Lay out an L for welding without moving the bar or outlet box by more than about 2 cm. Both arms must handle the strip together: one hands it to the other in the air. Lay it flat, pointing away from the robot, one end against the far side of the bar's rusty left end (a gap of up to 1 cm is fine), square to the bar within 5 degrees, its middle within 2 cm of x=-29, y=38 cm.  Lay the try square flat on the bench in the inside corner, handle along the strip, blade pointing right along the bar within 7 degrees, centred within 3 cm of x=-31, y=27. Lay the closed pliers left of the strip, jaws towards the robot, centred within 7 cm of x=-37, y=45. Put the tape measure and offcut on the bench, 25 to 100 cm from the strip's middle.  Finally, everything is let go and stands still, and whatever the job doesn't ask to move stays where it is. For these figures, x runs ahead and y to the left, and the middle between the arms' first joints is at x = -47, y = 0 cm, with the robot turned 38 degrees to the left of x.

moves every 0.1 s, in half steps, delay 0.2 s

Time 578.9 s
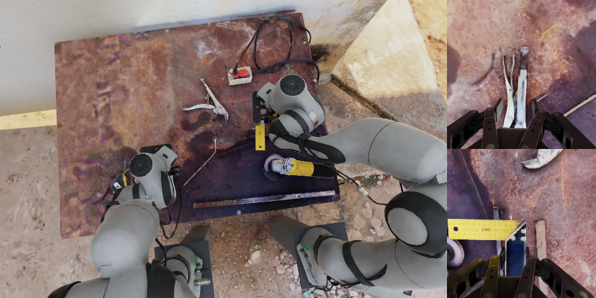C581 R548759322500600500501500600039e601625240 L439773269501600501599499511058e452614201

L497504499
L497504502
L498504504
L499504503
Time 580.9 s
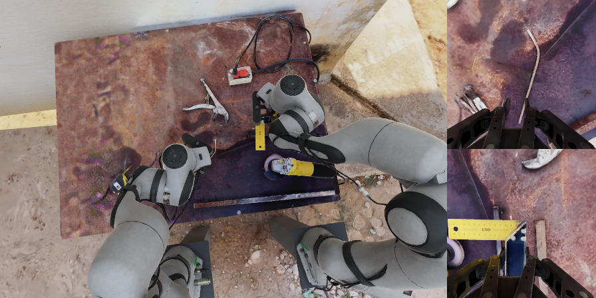C581 R548759322500600500501500600039e601625240 L466760275501600502586500448031e450611192

L536512518494524501500
L530512515494518501500
L525512515496516500500
L524512513496514500500
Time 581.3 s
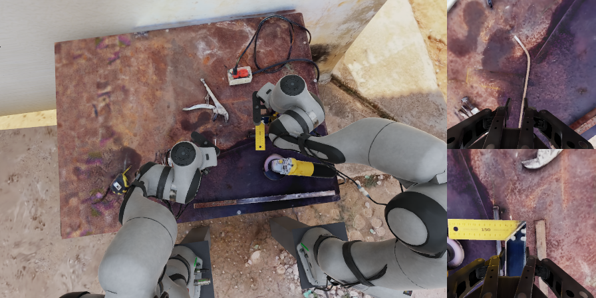C581 R548759322500600500501500600039e601625240 L471760276500600502579501438026e453612194

L526512512496516500500
L529512513496516500500
L526514512496514500500
L521514511494508501500
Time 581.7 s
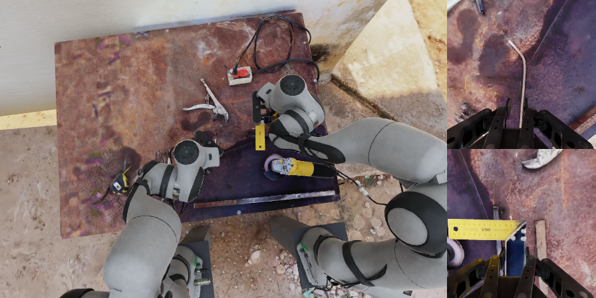C581 R548759322500600500501500600039e601625240 L473760277501600502574501433026e454612194

L515514510495506503500
L512514509495504503500
L511512507
L509512507
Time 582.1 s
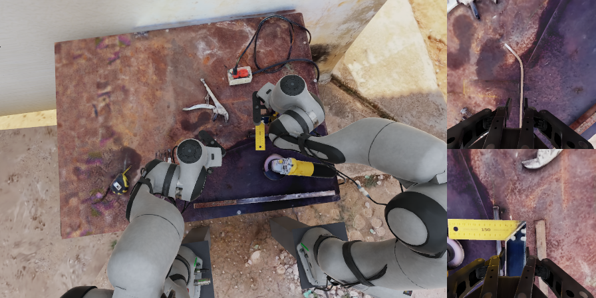C581 R548759322500600500501500600039e601625240 L475760278500600502572501431026e455612195

L509512507
L506510506
L502506503
hold
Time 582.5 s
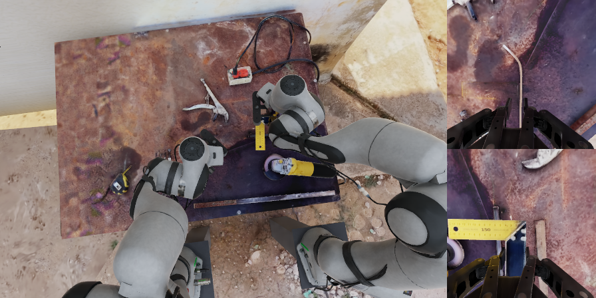C581 R548759322500600500501500600039e601625240 L476762278499600500571501430026e458613197

hold
L501496497
L501496497
L501496497
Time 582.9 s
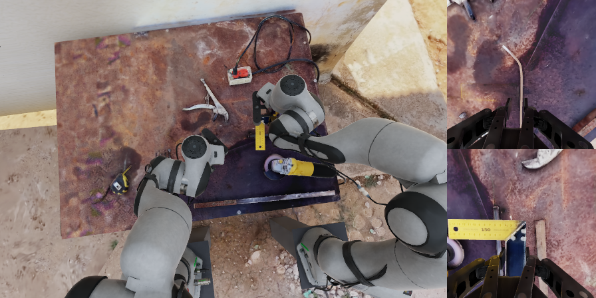C581 R548759322500600500501500600039e601625240 L476763279499600500571501429026e459613198

L501496497
L501496497
L501496497
L501496497
L501496497
L505514501
L509530504501498497500
L511542507
L507542508
L501548509
L496548509501500506500
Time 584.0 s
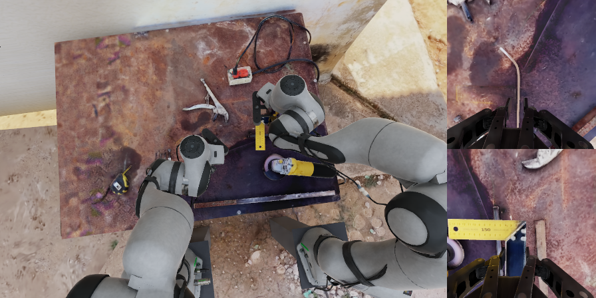C581 R548759322500600500501500600039e601625240 L478764279502600499572498430026e460614199

L493544511
L492540514
L492538514
L491532517
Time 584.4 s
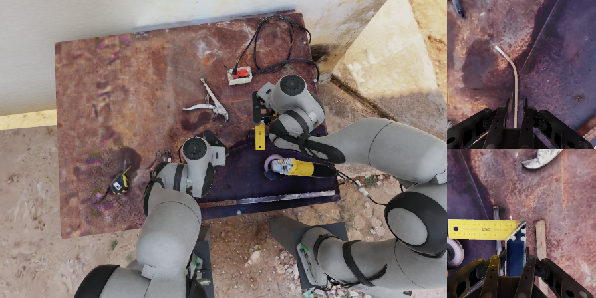C581 R548759322500600500501500600039e601625240 L479768278502600499572498430026e464615202

L490530515
L490526515
L492524514
L492522514
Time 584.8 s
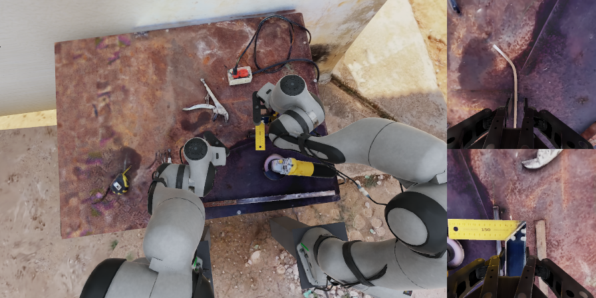C581 R548759322500600500501500600039e601625240 L479771278502600499572498430026e466616204

L492522514
L492522514
L492524514
L492522514
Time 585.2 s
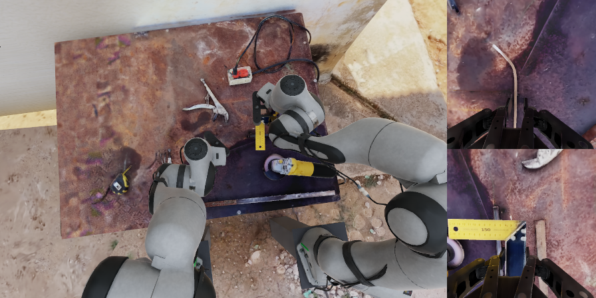C581 R548759322500600500501500600039e601625240 L479771278502600499572498430026e467617205

L491522512
L489520513
L491518512
L491518512
